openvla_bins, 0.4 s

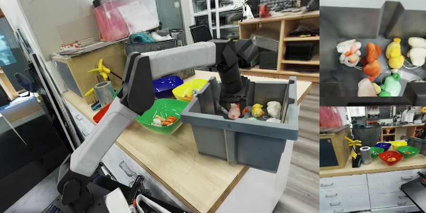R 268 19 618, 47 52 71, 82 5 -58, 34. Camera 437, -22 -86 -46

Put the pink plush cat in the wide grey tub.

132 134 136 128 128 127 105
